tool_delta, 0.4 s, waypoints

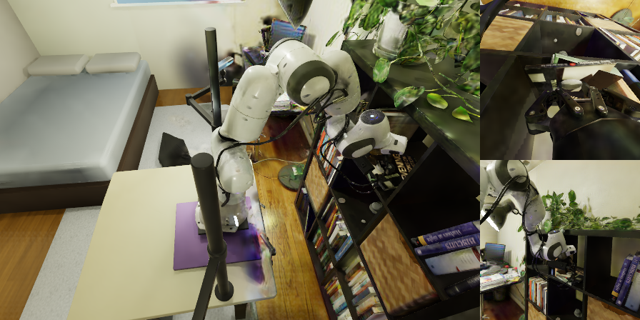R 608 740 670, 52 85 12, -21 -1 98, 53. Camera 1156, 0 72 69, 100 0 0

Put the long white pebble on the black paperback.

R500500498500500500459
